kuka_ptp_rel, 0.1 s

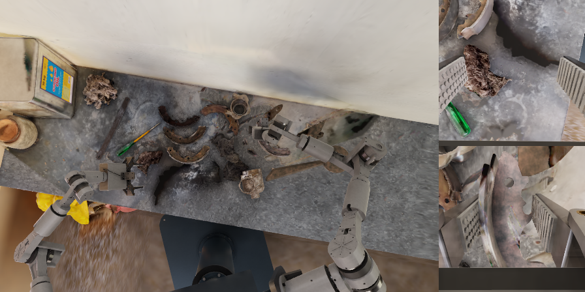R joints -62 63 58 -97 37 86 66, 480 -342 114, 25 -8 -97, -30 -95 0, 42. L joints 43 75 -52 -87 -70 82 45, 415 189 180, -9 -41 -91, -98 22 0, 78. Camera 318 -123 1488, 10 -2 -99, -26 -97 -1

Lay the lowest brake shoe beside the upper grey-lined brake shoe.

R: PTP_REL {A1 1.02, A2 1.07, A3 -1.18, A4 0.70, A5 0.46, A6 -0.55, A7 -1.85}
R: GRIP(0.0)
L: GRIP(80.6)
